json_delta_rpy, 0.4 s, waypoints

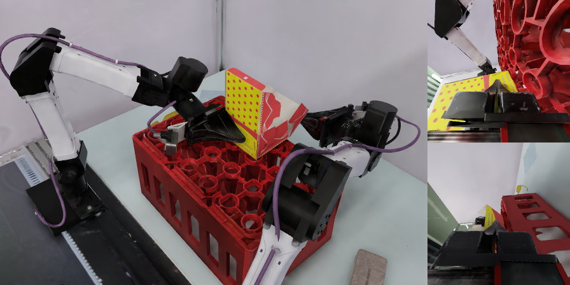R 478 -45 250, 13 99 -9, 0 -9 -100, 0. L 293 -15 258, -1 -97 -25, 6 25 -97, 0. Camera -179 -491 817, 49 58 -65, 77 -64 1

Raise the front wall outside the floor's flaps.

{"right": {"position": {"x": -26.6, "y": -3.8, "z": 26.0}, "rotation": {"roll": 0.0, "pitch": -2.1, "yaw": -0.6}}, "left": {"position": {"x": -0.2, "y": 0.3, "z": 0.2}, "rotation": {"roll": -0.1, "pitch": 0.0, "yaw": 0.0}}}
